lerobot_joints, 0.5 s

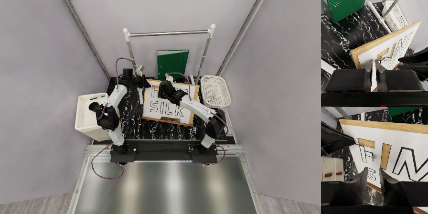R joints 45 98 89 -28 18 37, 363 13 249, 77 32 -56, 15 -93 -33, 28. L joints -11 103 92 -24 42 -7, 444 106 253, 48 -77 -43, -59 -64 48, 4. Camera -175 0 959, 51 2 -86, 0 -100 -2
{"right_j1.pos": 45.3, "right_j2.pos": 97.6, "right_j3.pos": 89.3, "right_j4.pos": -28.2, "right_j5.pos": 18.0, "right_j6.pos": 36.8, "right_grip.pos": 33, "left_j1.pos": -10.6, "left_j2.pos": 103.4, "left_j3.pos": 92.1, "left_j4.pos": -24.0, "left_j5.pos": 41.5, "left_j6.pos": -7.3, "left_grip.pos": 4}

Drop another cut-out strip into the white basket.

{"right_j1.pos": 45.3, "right_j2.pos": 98.4, "right_j3.pos": 89.6, "right_j4.pos": -26.2, "right_j5.pos": 18.4, "right_j6.pos": 37.1, "right_grip.pos": 34, "left_j1.pos": -10.5, "left_j2.pos": 102.6, "left_j3.pos": 91.2, "left_j4.pos": -24.6, "left_j5.pos": 39.5, "left_j6.pos": -6.7, "left_grip.pos": 5}
